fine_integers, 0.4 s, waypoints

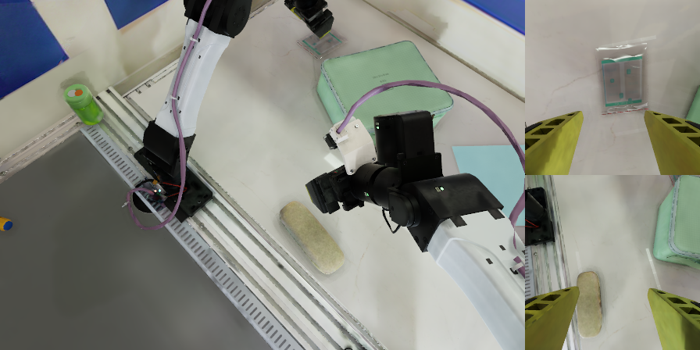R 188 28 159, 16 56 -81, 96 -27 1, 81. L 524 375 65, 31 -6 -95, -19 -98 0, 72. Camera -89 -55 692, 31 30 -90, 71 -70 1
18786,2840,15852,-21328,-16295,-6972,8090,52401,37533,6545,30536,-2844,4976,7212

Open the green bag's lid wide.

29556,-89,13467,-24884,-16315,-3195,6940,51820,35337,6785,29886,-5662,4600,5942
